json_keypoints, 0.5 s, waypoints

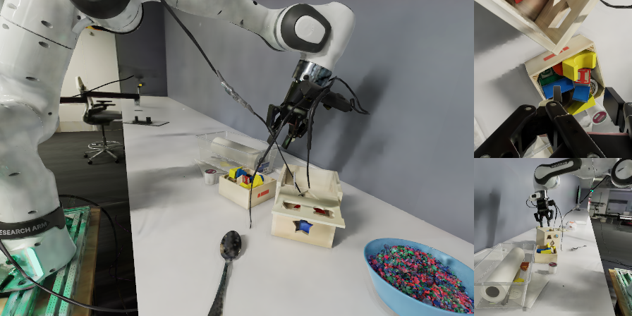R 597 -96 197, -27 20 -94, -95 8 29, 48. Camera 211 -623 360, 42 85 -32, 90 -42 5
{"arm": {"points": [628.5, -119.6, 309.8, 628.8, -98.3, 186.9, 564.3, -93.0, 206.3]}}

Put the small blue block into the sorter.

{"arm": {"points": [652.7, -47.1, 275.3, 623.1, -31.6, 155.3, 566.1, -22.3, 189.3]}}
